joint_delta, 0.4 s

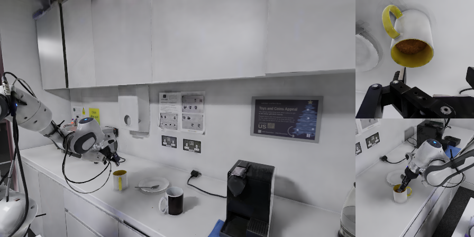R joints 15 -22 0 -152 6 161 -8, 495 137 151, 48 15 -87, -31 95 -1, 88. Camera -84 -778 559, 80 59 -12, 59 -81 0

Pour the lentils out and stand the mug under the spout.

R504531500499504532499481
